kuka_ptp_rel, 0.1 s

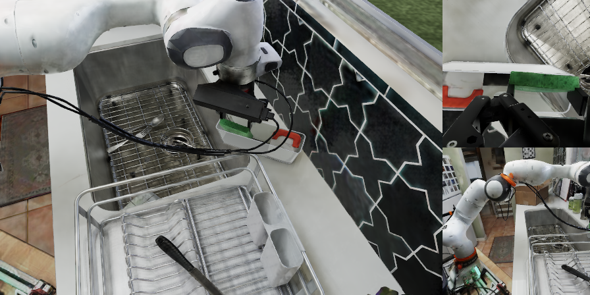R joints -37 45 -18 -54 19 101 -54, 550 -545 345, 10 2 -99, -3 100 1, 67. Camera 11 -739 920, 59 26 -76, 40 -92 0

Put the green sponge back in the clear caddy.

PTP_REL {A1 -0.10, A2 0.07, A3 0.11, A4 0.19, A5 -0.09, A6 -0.07, A7 0.04}
GRIP(52.7)
